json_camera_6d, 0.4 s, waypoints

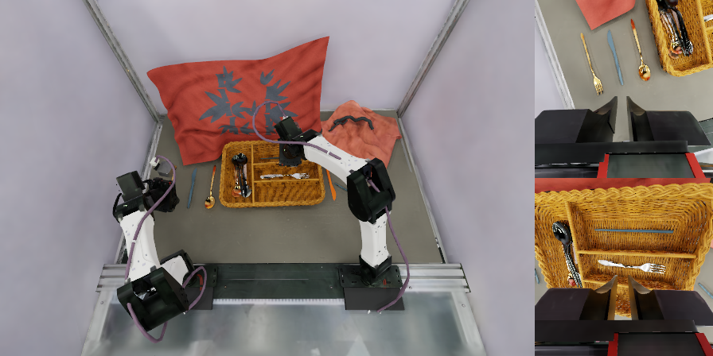R 67 -56 1024, -15 3 99, 99 1 15, 20. L -323 72 927, 21 -23 95, 96 20 -17, 18. Camera 963, -4 -50 -86
{"right": {"position": [0.067, -0.056, 1.024], "rotation": [0.009, -1.000, 0.030, 0.989, 0.013, 0.149], "gripper": 0.020}, "left": {"position": [-0.323, 0.072, 0.927], "rotation": [0.151, -0.952, -0.266, 0.965, 0.200, -0.170], "gripper": 0.018}}

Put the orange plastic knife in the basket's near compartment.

{"right": {"position": [0.243, -0.047, 1.019], "rotation": [-0.068, -0.994, 0.088, 0.995, -0.061, 0.076], "gripper": 0.020}, "left": {"position": [-0.323, 0.072, 0.927], "rotation": [0.152, -0.952, -0.265, 0.964, 0.201, -0.171], "gripper": 0.018}}
